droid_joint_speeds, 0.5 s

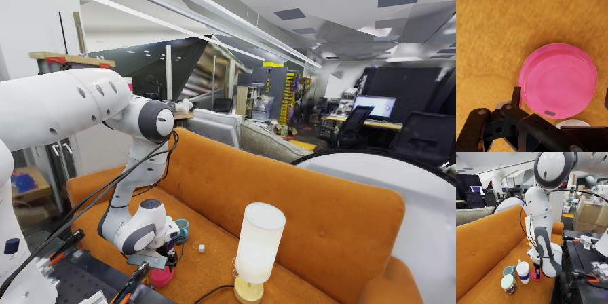R joints -2 75 3 -124 8 203 -24, 386 2 53, 5 -1 -100, -25 97 -3, 87. Camera -56 -428 799, 88 33 -34, 38 -92 7

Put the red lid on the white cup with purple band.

[0.00, 0.08, 0.00, 0.08, 0.00, -0.01, 0.00, 0.00]
